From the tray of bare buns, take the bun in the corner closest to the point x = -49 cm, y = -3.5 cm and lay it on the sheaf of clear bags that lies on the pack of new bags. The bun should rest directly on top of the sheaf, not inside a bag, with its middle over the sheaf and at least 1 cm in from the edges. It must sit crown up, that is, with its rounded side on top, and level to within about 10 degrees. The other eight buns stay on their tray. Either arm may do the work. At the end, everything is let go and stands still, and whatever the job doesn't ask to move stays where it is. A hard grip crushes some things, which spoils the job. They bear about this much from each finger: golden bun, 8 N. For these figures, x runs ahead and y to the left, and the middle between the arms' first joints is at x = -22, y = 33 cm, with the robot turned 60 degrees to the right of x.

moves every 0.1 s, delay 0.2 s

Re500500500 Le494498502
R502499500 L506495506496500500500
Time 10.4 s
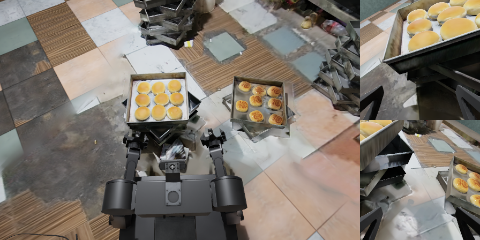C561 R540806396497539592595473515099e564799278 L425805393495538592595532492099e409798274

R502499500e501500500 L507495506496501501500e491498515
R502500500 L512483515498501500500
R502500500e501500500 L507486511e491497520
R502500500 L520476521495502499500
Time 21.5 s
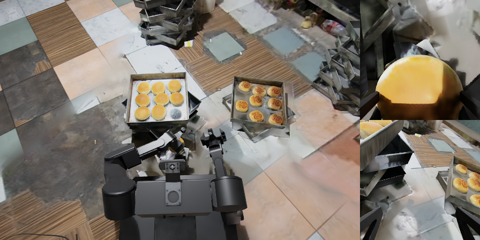C561 R540806396497539592595473515099e564799278 L486825380521596520569500428085e404771342

L499555496497499503500
L502544498498499502500
L500539497
L499531497498499502500
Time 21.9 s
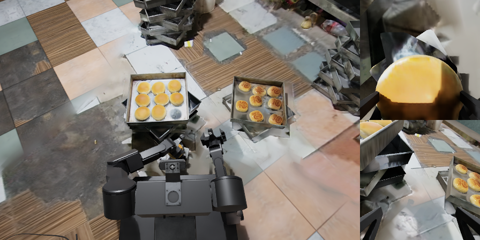C561 R540806396497539592595473515099e564799278 L484846379520596519569500428085e407777338

L499525497498499502500
L502517497
L502512497
L503509496
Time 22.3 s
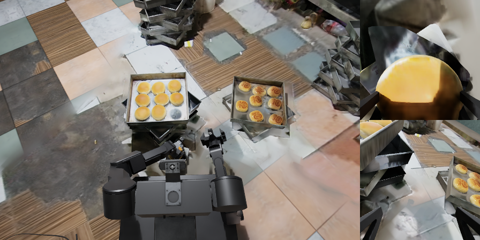C561 R540806396497539592595473515099e564799278 L483855380519596519570500428085e410779337

L503507496
L504505496
L504505496
L504505496
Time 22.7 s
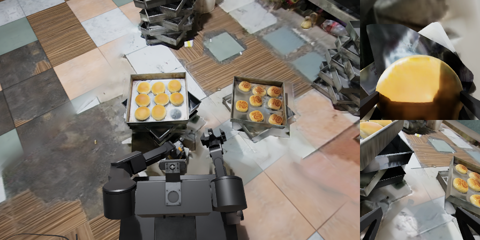C561 R540806396497539592595473515099e564799278 L483856380519596518570500429085e411779337

L503504497
L501503499
hold
hold
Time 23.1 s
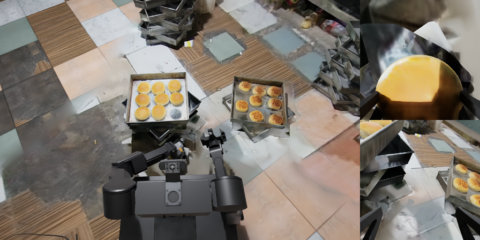C561 R540806396497539592595473515099e564799278 L484857379518597518570500428085e412780337

hold
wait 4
L500502500
L500505500
L500507499
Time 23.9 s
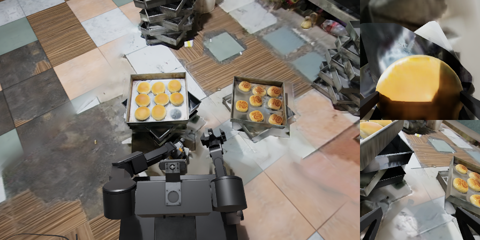C561 R540806396497539592595473515099e564799278 L484858379518597518570500428085e412780337

L500508499
L500509499
L499509499
L499508499
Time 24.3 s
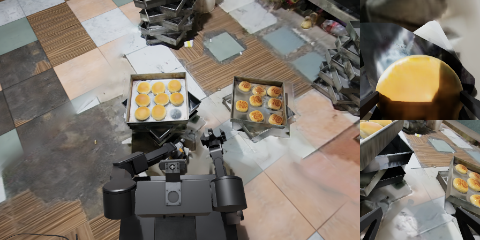C561 R540806396497539592595473515099e564799278 L484860379519597518570500428085e413780337

L500500500
L500500500
hold
hold
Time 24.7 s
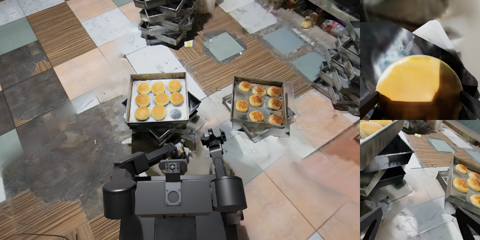C561 R540806396497539592595473515099e564799278 L485861379519597518570500428085e414780337

L501499500500500499515
L501499500500500499515
L499496501500500500509
L498493502
L499482503
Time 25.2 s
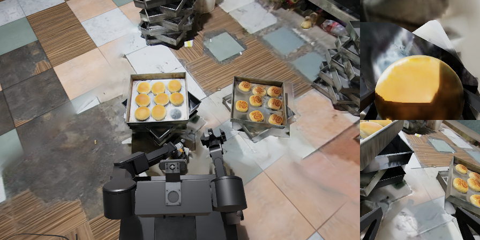C561 R540806396497539592595473515099e564799278 L485861379519597518570500428098e414780337

L499472504
L499458505502501498500
L496448510503500498500
L499442512504500497500
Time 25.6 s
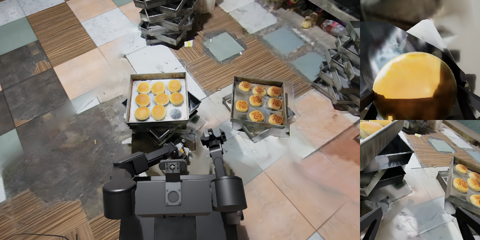C561 R540806396497539592595473515099e564799278 L485857376517597515569499428098e413780337

L500443510503501497500
L500463507503501497500
L498481508503500497500e492498498
L495493505e495501497
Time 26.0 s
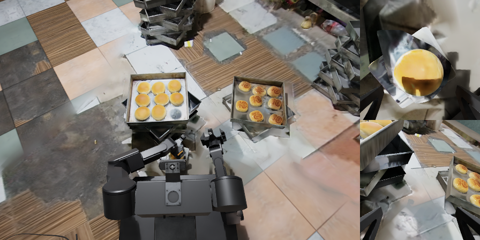C561 R540806396497539592595473515099e564799278 L485840378518597516569499428098e408776339

L495496504
L496498500
L496498500
L496498500
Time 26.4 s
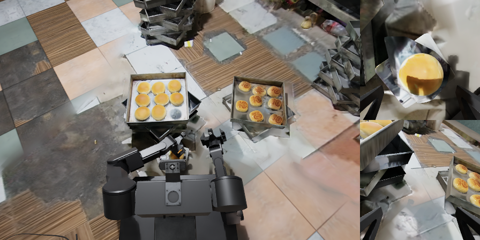C561 R540806396497539592595473515099e564799278 L485837380519596518569500428098e407775339

L496499501
hold
hold
hold
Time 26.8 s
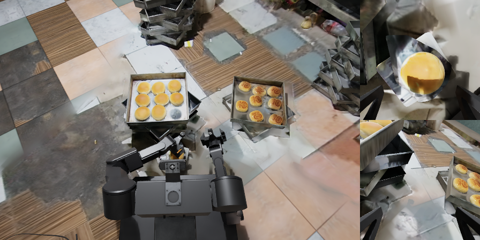C561 R540806396497539592595473515099e564799278 L484836380519596518569500428098e406775338

hold
hold
hold
hold
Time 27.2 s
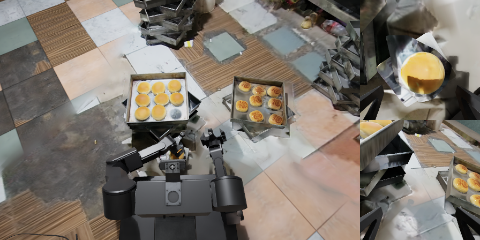C561 R540806396497539592595473515099e564799278 L484836380519596518569500428098e406775338

hold
hold
hold
hold
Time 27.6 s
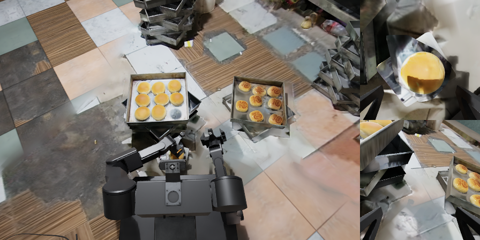C561 R540806396497539592595473515099e564799278 L484836380519596518569500428098e405775338

hold
hold
hold
hold
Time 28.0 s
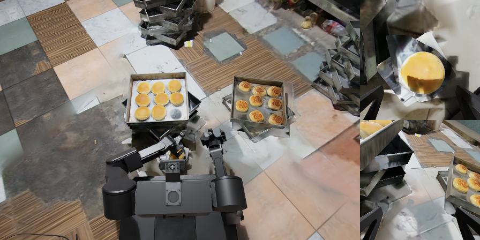C561 R540806396497539592595473515099e564799278 L484836380519596518569500428098e405775338

done
